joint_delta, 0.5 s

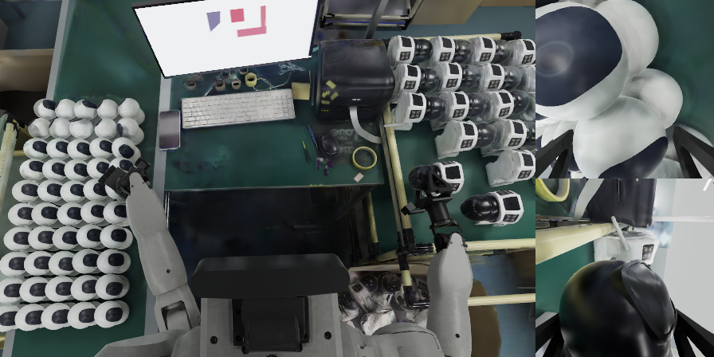R joints 33 -26 -25 99 59 24 -5, 439 -527 102, 98 11 -14, 14 0 99, 89. L joints -1 0 19 -103 -112 36 80, 465 474 46, 16 53 -83, -52 -67 -53, 88. Camera 140 6 1165, 29 -2 -96, -4 -100 1

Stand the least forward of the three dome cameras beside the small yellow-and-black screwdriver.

R578519459541493521480501 L502503502507505500494445
